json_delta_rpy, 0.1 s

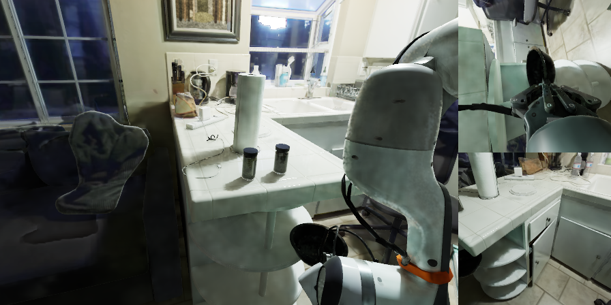R 378 35 105, 39 -84 -39, -20 33 -92, 3. Camera 299 581 657, 57 -72 -40, -78 -63 2

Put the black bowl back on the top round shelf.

{"arm": {"position": {"x": 10.1, "y": -10.2, "z": -3.8}, "rotation": {"roll": 0.0, "pitch": 0.2, "yaw": 0.5}, "grip": 0.00}}
